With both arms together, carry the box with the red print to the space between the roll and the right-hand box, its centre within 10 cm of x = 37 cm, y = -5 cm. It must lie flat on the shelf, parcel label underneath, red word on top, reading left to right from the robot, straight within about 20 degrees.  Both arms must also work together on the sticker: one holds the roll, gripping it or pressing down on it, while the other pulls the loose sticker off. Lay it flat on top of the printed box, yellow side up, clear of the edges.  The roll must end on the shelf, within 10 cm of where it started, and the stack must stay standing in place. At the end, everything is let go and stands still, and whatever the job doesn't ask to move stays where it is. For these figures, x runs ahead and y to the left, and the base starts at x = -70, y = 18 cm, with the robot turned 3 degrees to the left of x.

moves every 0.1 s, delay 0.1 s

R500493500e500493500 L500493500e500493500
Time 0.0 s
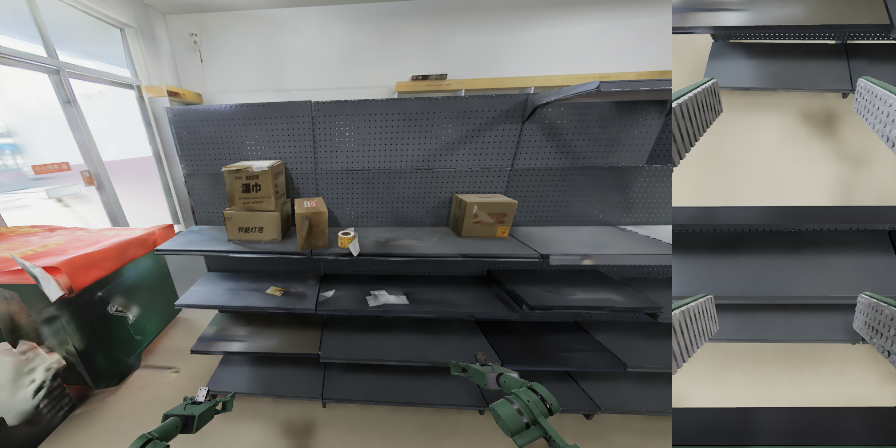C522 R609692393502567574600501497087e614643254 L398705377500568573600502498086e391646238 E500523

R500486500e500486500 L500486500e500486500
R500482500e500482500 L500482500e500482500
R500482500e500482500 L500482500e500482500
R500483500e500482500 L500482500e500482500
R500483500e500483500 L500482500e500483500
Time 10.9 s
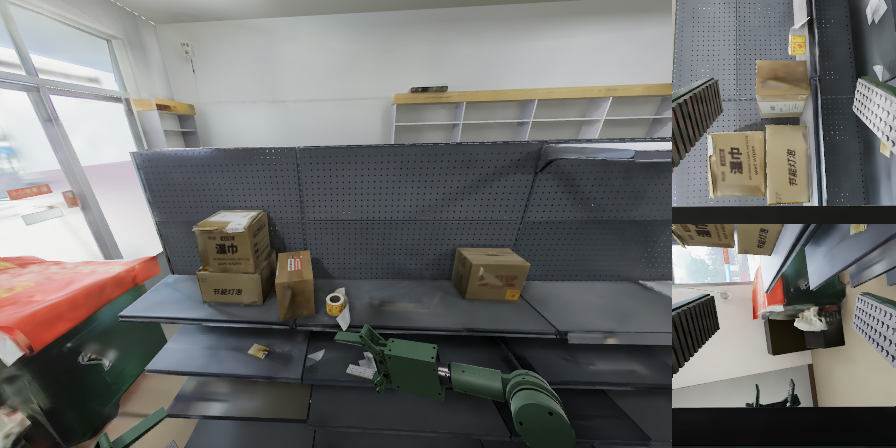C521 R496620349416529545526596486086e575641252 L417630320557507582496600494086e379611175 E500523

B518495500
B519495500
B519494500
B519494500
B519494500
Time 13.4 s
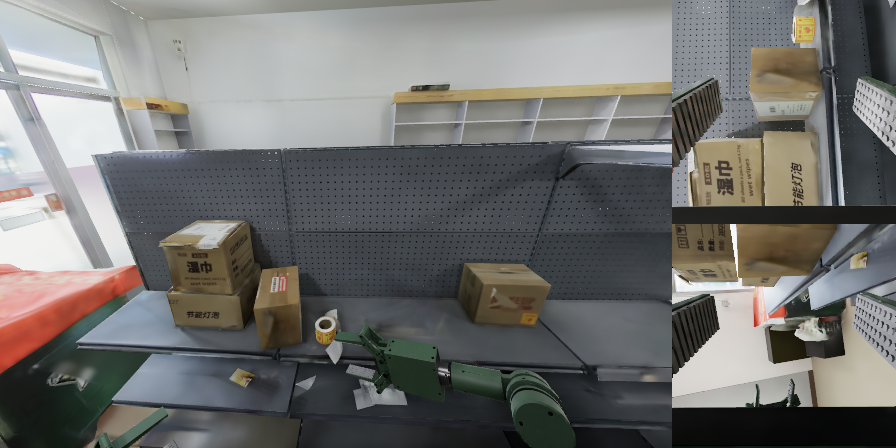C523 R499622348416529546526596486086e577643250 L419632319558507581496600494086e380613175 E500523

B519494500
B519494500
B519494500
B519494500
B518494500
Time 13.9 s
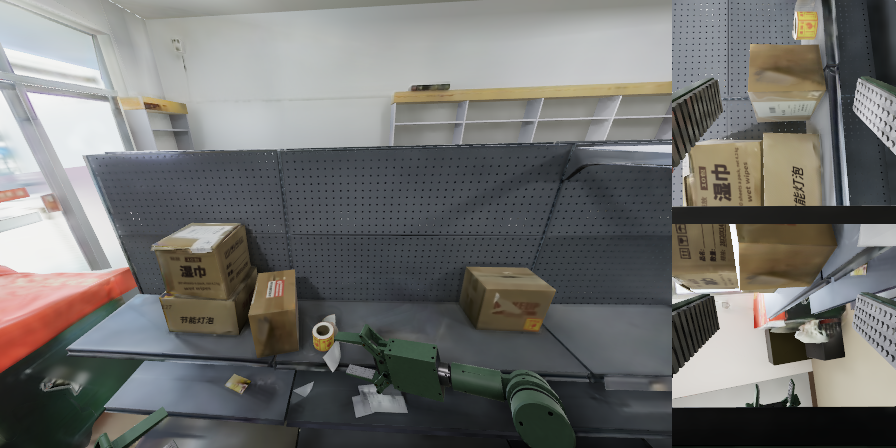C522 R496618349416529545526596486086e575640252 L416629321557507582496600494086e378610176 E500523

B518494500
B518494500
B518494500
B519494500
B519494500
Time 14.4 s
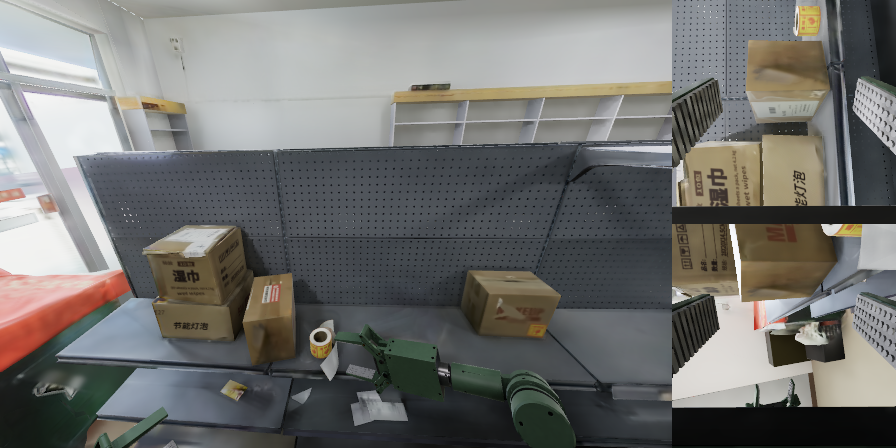C521 R497621352416529546526596486086e575643254 L417632323558507581496600494086e378612179 E500523

B519494500
B519494500
B518494500
B518494500
B518494500
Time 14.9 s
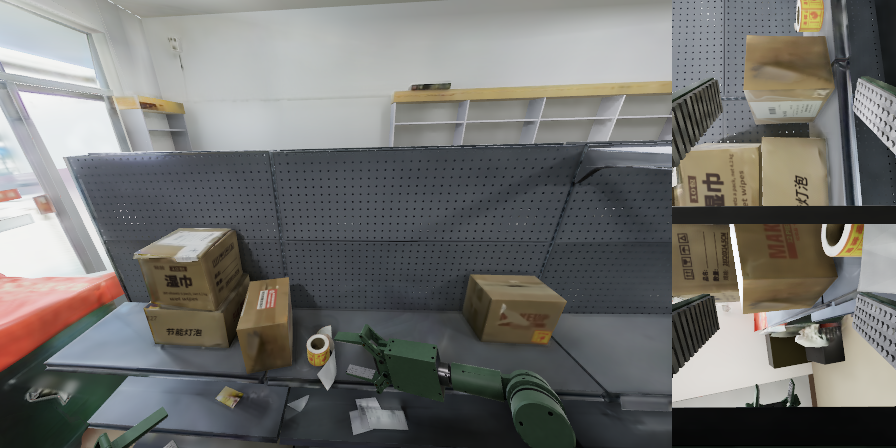C522 R498622348415529544526596486086e578644252 L419633319556507582496600494086e383613173 E500523

B518494500
B519494500
B519494500
B519494500
B518494500
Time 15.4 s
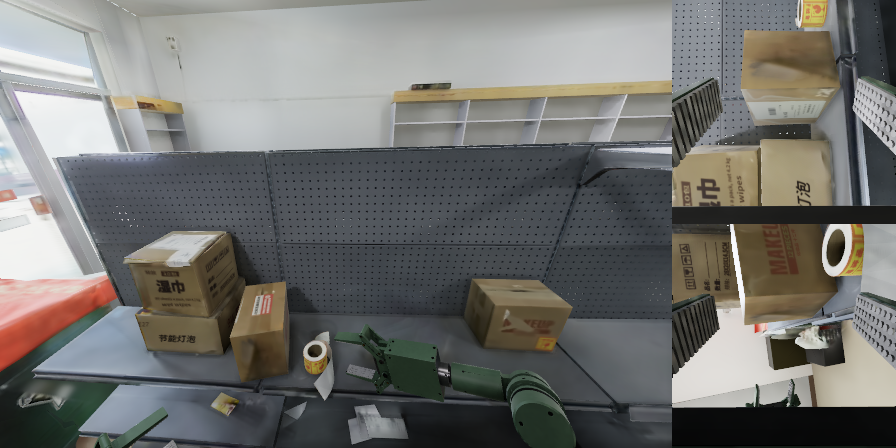C521 R498620347416529545526596486086e577642249 L419631318557507582496600494086e380611173 E500523

B518494500
B518494500
B518495500
B519494500
B519494500
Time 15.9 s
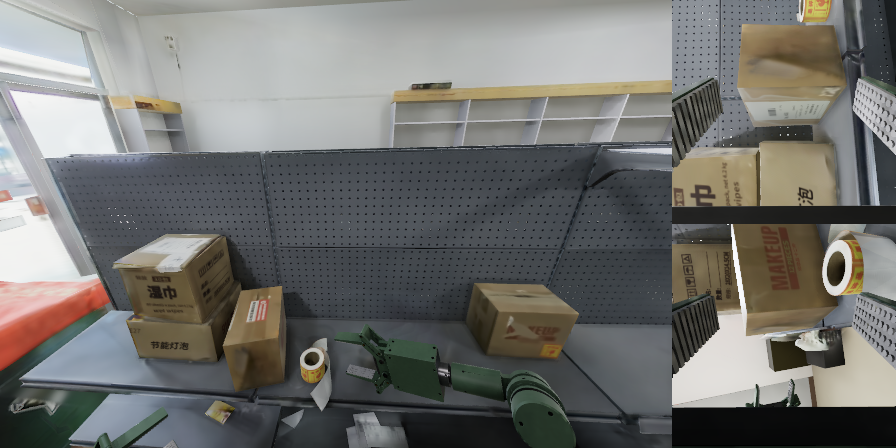C522 R499620349416529545526596486086e577641252 L419630320557507582496600494086e381611175 E500523

B519494500
B519494500
B518494500
B518494500
B518494500
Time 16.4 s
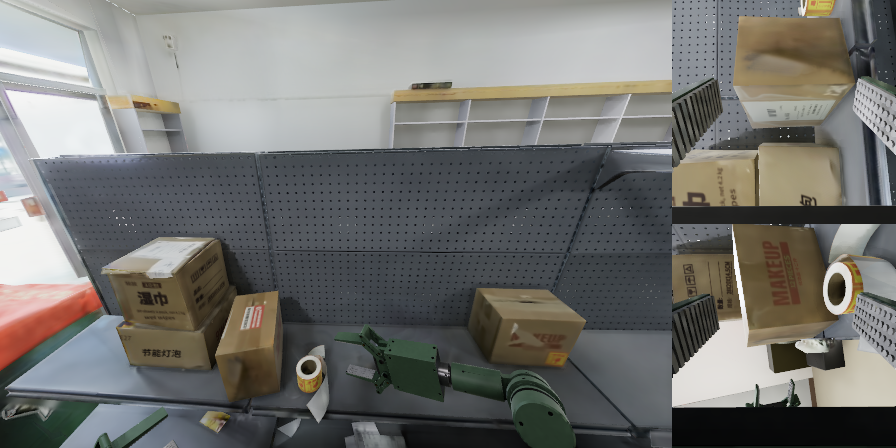C521 R502619349416529545526596486086e580641252 L422630320557507582496600494086e384611175 E500523

B518494500
B519494500
B519494500
B519494500
B519494500
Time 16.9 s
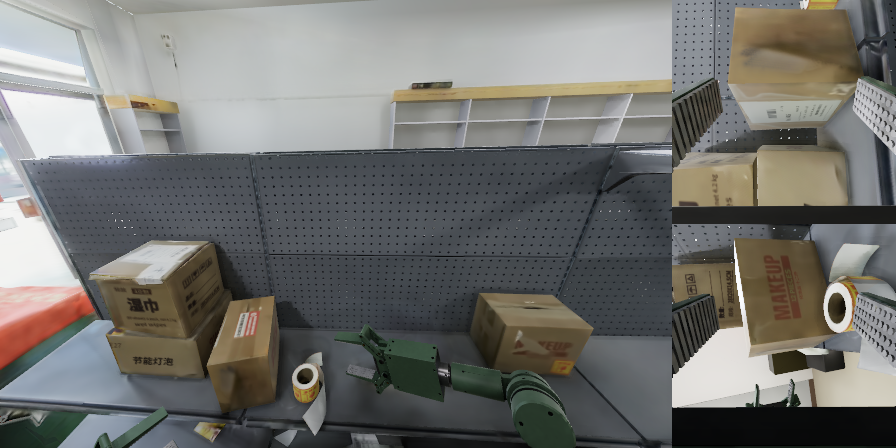C521 R499620350415529545526596486086e578642253 L420631321557507582496600494086e382611175 E500523

B518494500
B513496500
B509497500
hold
hold
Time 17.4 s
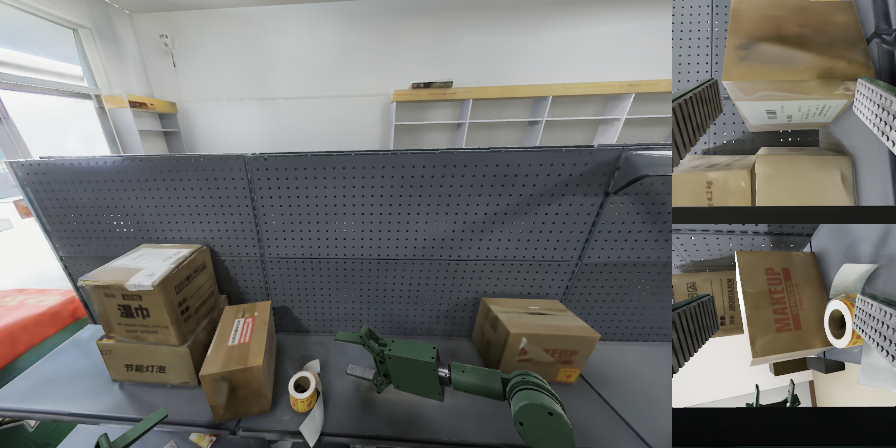C522 R499620348416529545526596486086e577641251 L419630319557507582496600494086e381611174 E500523

hold
E500630
E500630
E500585
E500523
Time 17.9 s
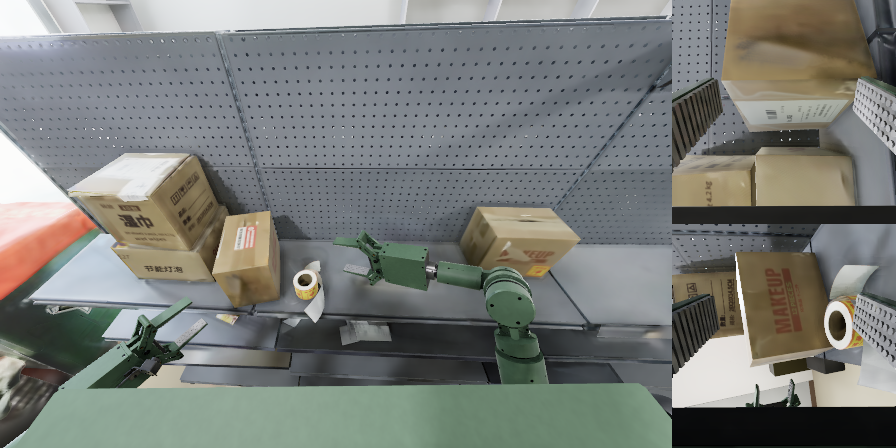C543 R496615344415529543526596487086e577637248 L417626314556507583496600494086e382607168 E500544

hold
hold
R495501502499498500492 L501499503
R490502503498496501492 L501499506
R478505508495492502473 L502499512500498499500
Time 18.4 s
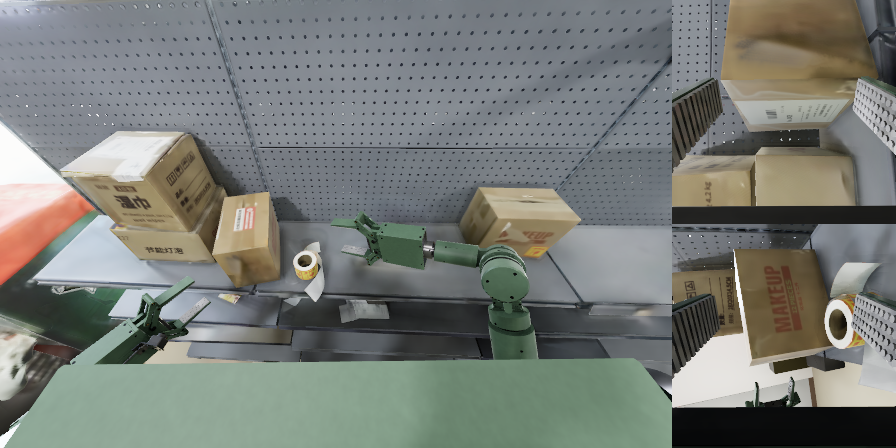C548 R494614344414530541526596486082e577635251 L417625314555507583496600494086e382606169 E500549

R468508511492488503479 L502500517500496498500
R461509514490486503461e505484550 L503499521500496498500
R456511516489484504477e503477556 L503499525499495498500
R460511514492487503466 L502499528500496498496
R464510511494490502484 L501499529500498498500
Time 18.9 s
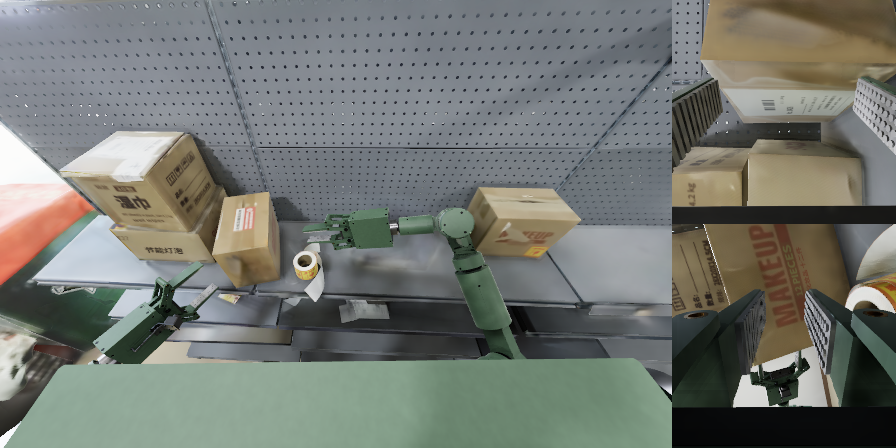C548 R476620349405529515525594477028e577628272 L418625324549507587499600493086e381612173 E500549

R470510505496494501487 L499499533
R476508502499498500500 L497499535e479520535
R479508500 L497499532e484517532
R483507500e500495505 L496499528
R489505499500500500493e504497505 L498500519
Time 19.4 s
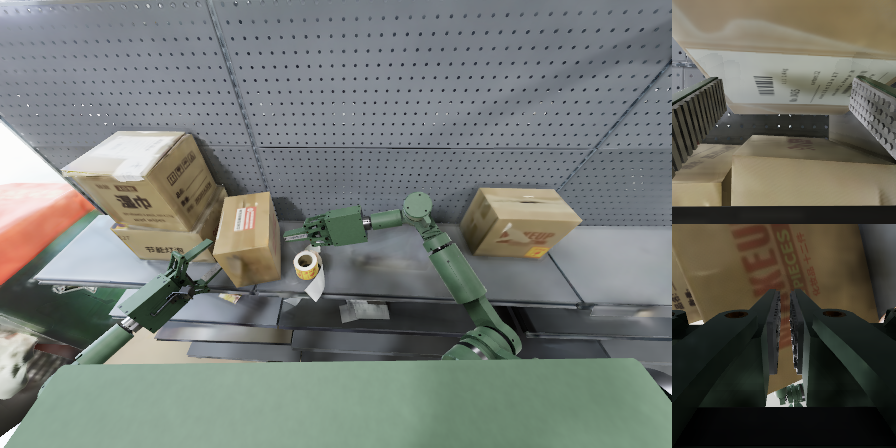C548 R460626352404528504526593473007e572620281 L416626343548506588501600492082e370623190 E500549

R495504500500500500493 L499499511
R497502500 L500499505
hold
hold
hold
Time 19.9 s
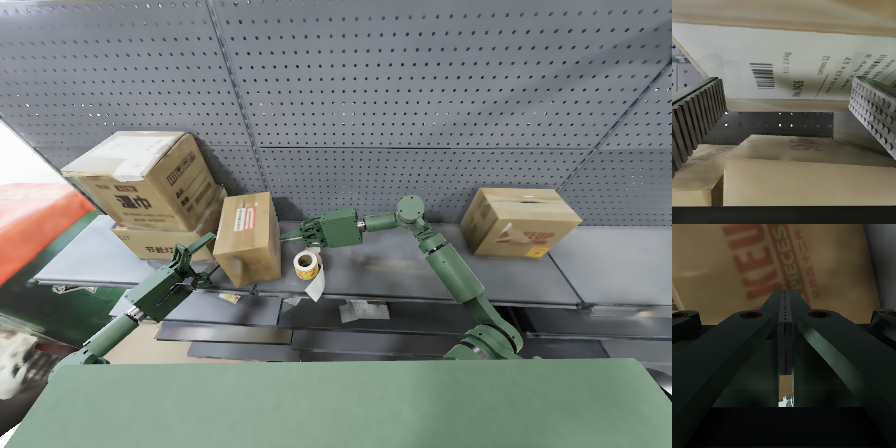C548 R457627352404527504525593473000e572619282 L416626347548506588501600493082e367625195 E500549

R497499500 L503500501
R494500500 L507500503
R492500500 L510499504
R491500500 L511499504
R493499500e503496506 L508500502
R496499500e506497506 L504499500
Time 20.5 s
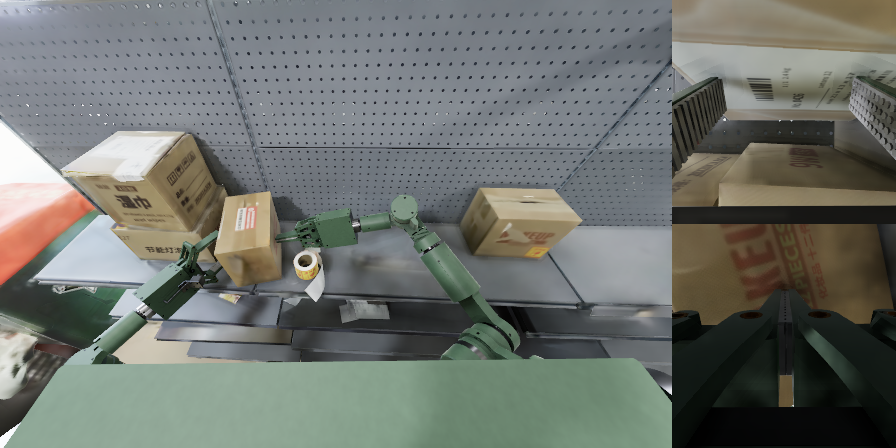C548 R454627352404527504525593473000e571618283 L419626349547506588501600493082e366625198 E500549

L502499500
hold
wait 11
R499496499 L502496499
R499492499 L503492500
R499484499 L503484499
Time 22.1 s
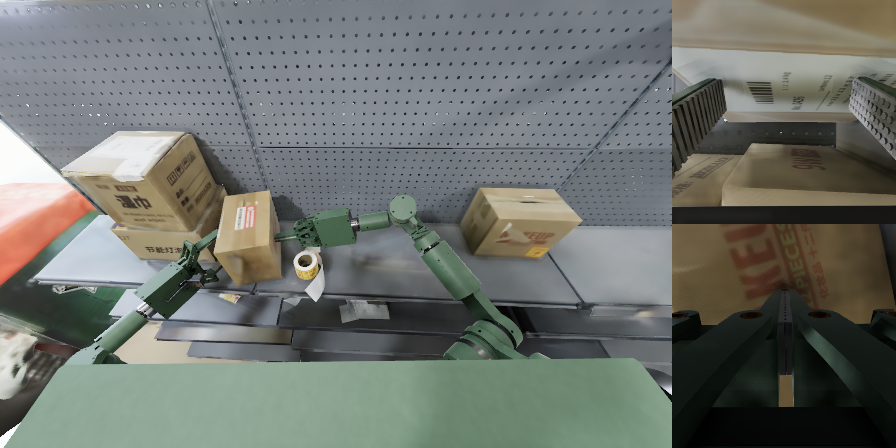C548 R453626352404528504526593473000e573617284 L420625349547506588501600493082e363624199 E500549

R499477499 L502477499
R500474499 L503474499
R500471499e506492511 L505472498
R500478499e507493511 L505479498
R501487500 L505487498
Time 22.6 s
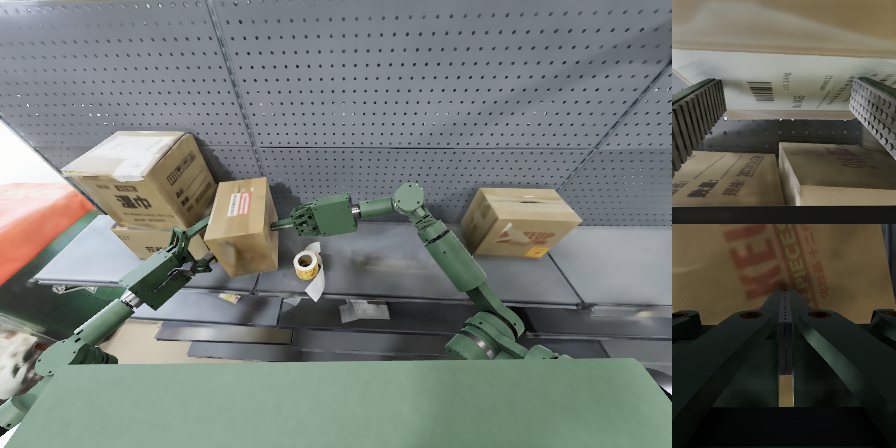C548 R453614352404528504525593473000e573615287 L420612350547506588501600493083e346615205 E500549

R500493499 L503493498
R499497499 L503498498
L502499499
L502499499
L502499499
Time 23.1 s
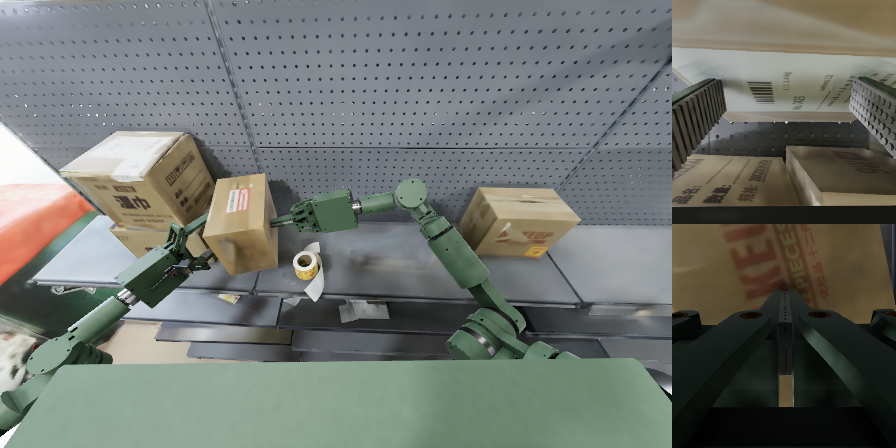C548 R454611352404528505526593474000e574614289 L420610350547506588501600493083e341612207 E500549

L502499499
L502499499
L502499499
L502499499
L502499499
L502499499
L502499499
L502499499
R501499498 L505499499
R503498497 L507498499
R508496497 L513496499
R513494496 L517494500
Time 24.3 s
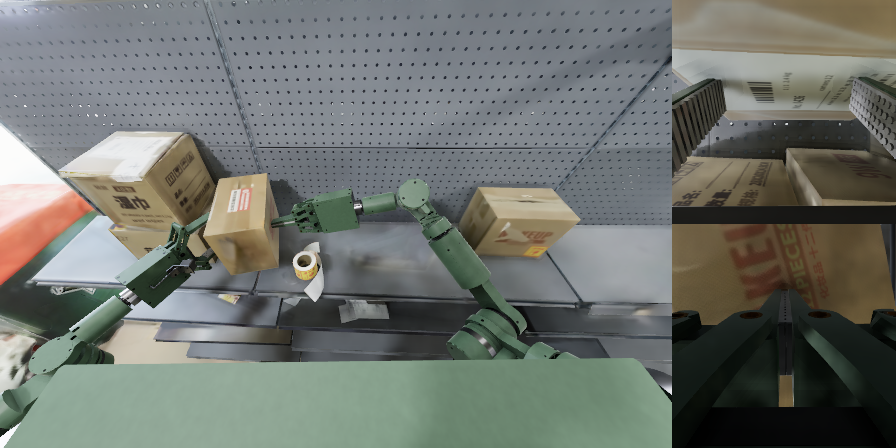C548 R455611352404528504526593474000e575615288 L422610350547506588501600493083e340611210 E500549

R519493495 L523493500
R524493495 L528493500500501501500
R527495494 L532493501
R529496493 L535495501
R530497493 L536496502
